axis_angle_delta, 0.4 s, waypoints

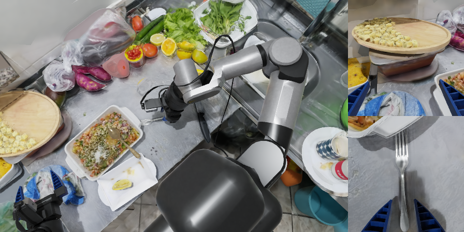R 345 -158 57, 18 29 -94, 84 -54 -1, 30. L 434 321 163, 93 -24 -28, -25 -97 1, 102. Camera 123 -4 959, 20 -19 -96, -69 -73 0

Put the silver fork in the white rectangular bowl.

right position: 0.4 0.9 -3.7; rotation: 0.48 -0.69 -0.54 0.8; gripper: 2.9
